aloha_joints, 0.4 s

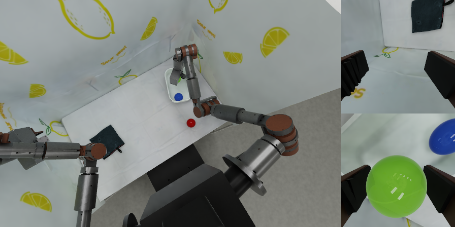R joints -50 101 117 -84 -27 116 125, 546 -296 106, -1 -2 -100, -65 76 -1, 61. L joints 4 107 47 92 -114 126 135, 477 426 373, 30 0 -95, -95 -2 -30, 72. Camera 177 -34 1105, 18 -11 -98, -49 -87 0
[0.075, 1.862, 0.818, 1.607, -1.981, 2.202, 2.364, 1.00, -0.875, 1.755, 2.034, -1.460, -0.470, 2.018, 2.176, 0.85]

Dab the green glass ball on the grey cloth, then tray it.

[0.075, 1.862, 0.818, 1.607, -1.981, 2.202, 2.364, 1.00, -0.895, 1.757, 2.033, -1.460, -0.460, 1.996, 2.176, 0.76]
